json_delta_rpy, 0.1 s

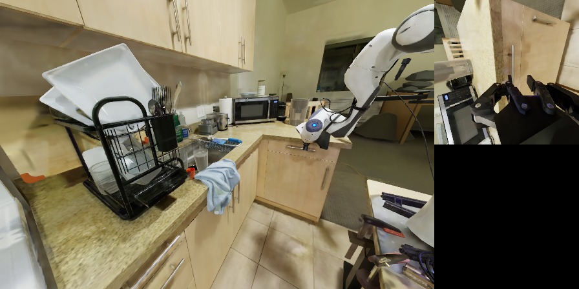R 459 -409 2, 15 -80 -58, -5 58 -81, 39. Camera 327 672 382, 63 -69 -36, -75 -66 -5

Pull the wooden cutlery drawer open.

{"arm": {"position": {"x": 3.2, "y": -8.3, "z": -8.5}, "rotation": {"roll": -1.8, "pitch": 0.3, "yaw": -0.2}, "grip": 0.37}}
